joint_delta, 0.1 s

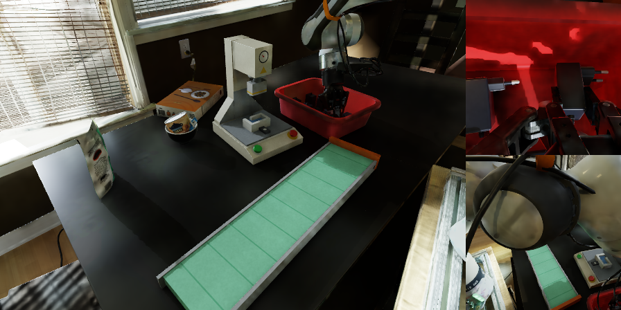R joints -37 52 -8 -83 7 108 -25, 432 -394 63, -33 31 -89, 37 91 18, 28. Camera 191 502 535, 51 -63 -59, -80 -60 -4

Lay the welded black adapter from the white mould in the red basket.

R501521498516489509488473
